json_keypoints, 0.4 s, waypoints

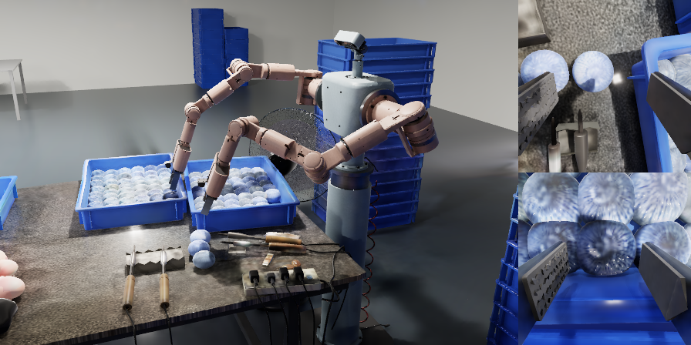R 676 -339 101, 32 -4 -95, -12 -99 0, 57. L 626 66 164, 29 -28 -92, -31 -93 18, 73. Camera 986 1615 864, -32 -88 -34, -94 34 0
{"right": {"points": [637.5, -333.9, 214.5, 680.6, -300.3, 100.8, 671.3, -377.0, 100.9]}, "left": {"points": [592.0, 99.5, 274.2, 611.9, 23.2, 172.6, 640.9, 109.4, 155.7]}}

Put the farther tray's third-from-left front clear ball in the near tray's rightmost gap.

{"right": {"points": [633.7, -335.4, 203.0, 676.8, -302.9, 89.3, 666.4, -378.6, 89.3]}, "left": {"points": [590.6, 99.4, 270.9, 610.5, 23.3, 169.0, 639.4, 110.0, 152.3]}}
